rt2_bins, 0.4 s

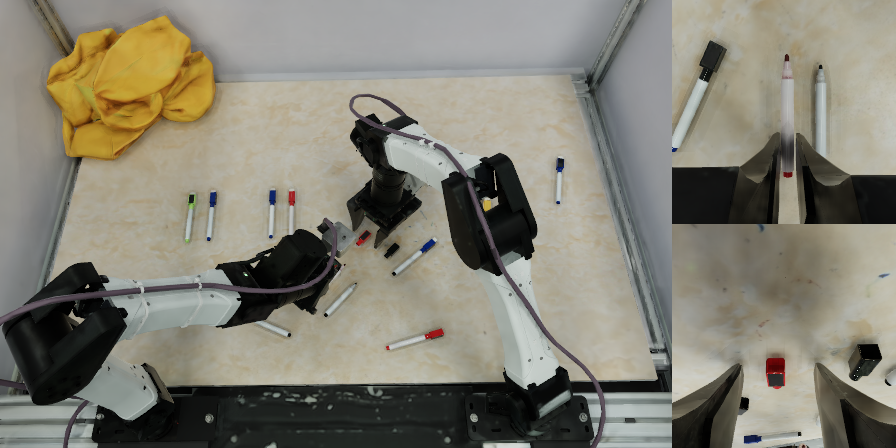R 350 -58 15, -8 5 -100, -69 -72 2, 50. L 223 31 54, 51 -47 -72, -68 -73 0, 8. Camera -162 -22 975, 48 3 -87, 0 -100 -3

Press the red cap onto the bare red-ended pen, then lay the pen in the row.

0 128 128 130 128 128 128 255 128 128 128 128 128 128 255
